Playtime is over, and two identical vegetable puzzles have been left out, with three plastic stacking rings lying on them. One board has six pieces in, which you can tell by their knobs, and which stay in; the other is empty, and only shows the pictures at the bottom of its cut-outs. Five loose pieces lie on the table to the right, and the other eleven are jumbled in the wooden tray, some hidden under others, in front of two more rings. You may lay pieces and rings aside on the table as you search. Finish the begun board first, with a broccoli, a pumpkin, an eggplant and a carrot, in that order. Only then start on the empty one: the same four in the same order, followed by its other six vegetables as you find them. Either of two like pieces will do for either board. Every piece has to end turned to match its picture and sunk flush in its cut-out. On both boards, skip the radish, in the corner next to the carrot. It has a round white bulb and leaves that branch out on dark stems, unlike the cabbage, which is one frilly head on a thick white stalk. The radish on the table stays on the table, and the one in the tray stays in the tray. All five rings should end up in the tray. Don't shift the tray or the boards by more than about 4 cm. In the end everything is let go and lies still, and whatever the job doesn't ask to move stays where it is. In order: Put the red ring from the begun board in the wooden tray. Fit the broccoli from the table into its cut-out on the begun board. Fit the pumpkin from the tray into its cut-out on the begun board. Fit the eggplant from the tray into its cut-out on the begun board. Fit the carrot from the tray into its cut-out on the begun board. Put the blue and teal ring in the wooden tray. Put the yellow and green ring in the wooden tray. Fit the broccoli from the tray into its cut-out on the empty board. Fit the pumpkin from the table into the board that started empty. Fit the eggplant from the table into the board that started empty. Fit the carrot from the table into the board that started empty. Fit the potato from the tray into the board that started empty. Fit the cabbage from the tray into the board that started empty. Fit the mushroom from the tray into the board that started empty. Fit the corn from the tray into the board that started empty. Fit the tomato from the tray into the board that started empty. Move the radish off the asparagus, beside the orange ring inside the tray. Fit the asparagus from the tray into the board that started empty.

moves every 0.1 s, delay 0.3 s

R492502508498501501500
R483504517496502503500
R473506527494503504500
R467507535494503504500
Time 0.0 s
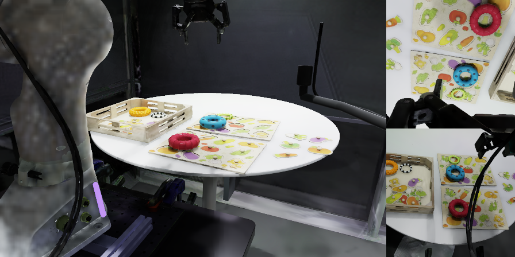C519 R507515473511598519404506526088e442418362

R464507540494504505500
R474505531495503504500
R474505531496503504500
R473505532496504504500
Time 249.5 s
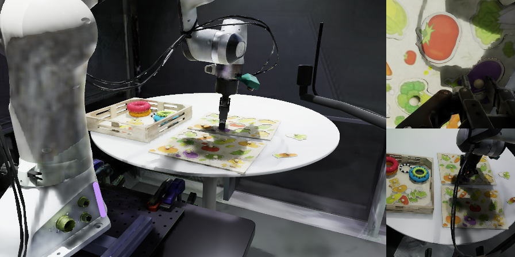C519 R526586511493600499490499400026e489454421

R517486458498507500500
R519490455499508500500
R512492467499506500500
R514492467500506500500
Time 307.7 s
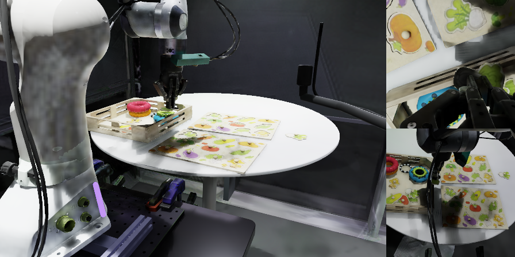C519 R482568508495600498424495435012e464433415

R527511507501530500490
R528513508501530500490
R529514508501530500490
R529515509501530500490
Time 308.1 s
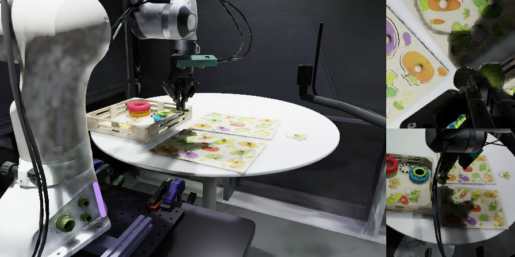C519 R490569505496600497408496460012e465434415

R530515509501530500490
R530515509501530500490
R531515509501530500490
R531515509501530500490
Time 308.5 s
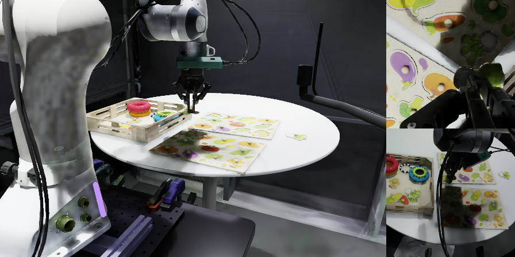C519 R499570504497600497401497488012e466435416

R531515509501530500490
R531515508501529499490
R531516508501529499490
R531516508501529499490
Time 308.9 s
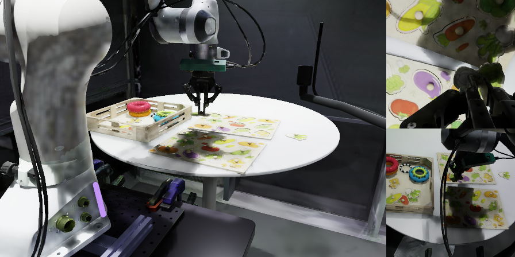C519 R508572504498600498401498517012e468437418

R531516508501530500490
R532516507501530500490
R532516507501530499490
R532515506501530499490
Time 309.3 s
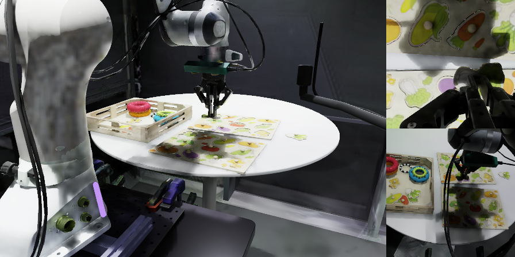C519 R517574503499600498410499544012e469439420

R532515506501529499490
R532515506501529500490
R533516506500529500490
R533516505500529500490
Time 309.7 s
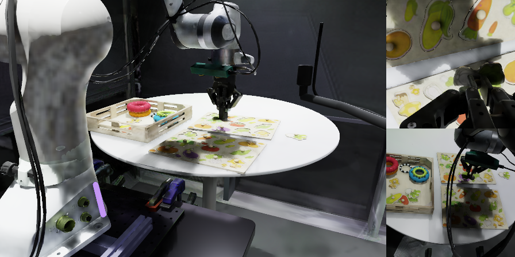C519 R526575503500600499427500568012e471442422

R532516506500529499490
R529516506500527499490
R523515507500521500490
R516518507500516500490
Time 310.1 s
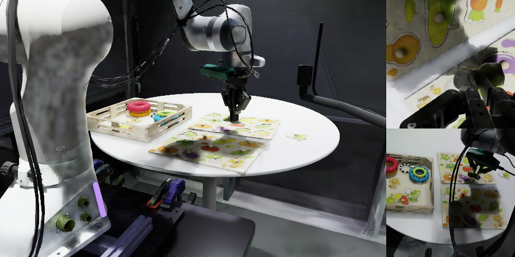C519 R535577502500600500449500586012e473445424

R510520507500512500490
R507521507500510500490
R505521507500508500490
R505519507501507500490
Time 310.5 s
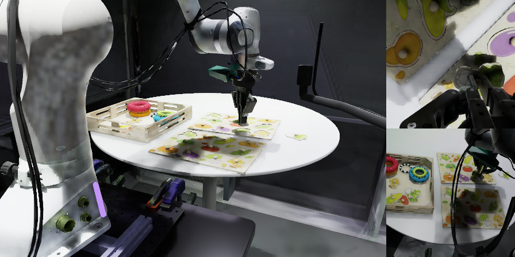C519 R542579502501600500467500595012e475448427

R505517507501505500490
R505516506501503500490
R505515506
R505514506
